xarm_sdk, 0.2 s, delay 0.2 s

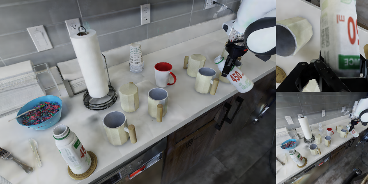R 498 -123 125, 16 -21 -96, -38 89 -26, 55. Camera 187 505 521, 67 -36 -65, -51 -86 -5
arm.set_servo_cartesian([497.6, -123.2, 124.8, -165.0, 3.8, -155.9])
arm.set_gripper_position(532)

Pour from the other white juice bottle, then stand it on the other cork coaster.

arm.set_servo_cartesian([496.0, -129.9, 131.6, -159.5, -19.4, -155.5])
arm.set_gripper_position(148)
